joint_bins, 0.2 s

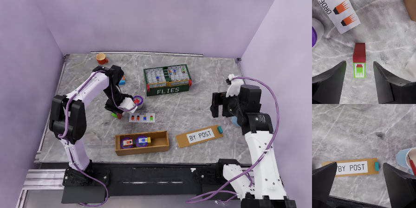R joints -2 50 56 -47 -9 -7, 251 -289 240, 75 14 -64, 18 -98 0, 84. L joints -19 107 85 -73 20 101, 310 174 107, -18 -30 -94, -87 49 1, 49. Camera -164 16 965, 51 -3 -86, -1 -100 2

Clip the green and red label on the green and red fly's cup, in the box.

128 128 128 128 128 128 247 128 129 123 133 128 128 142
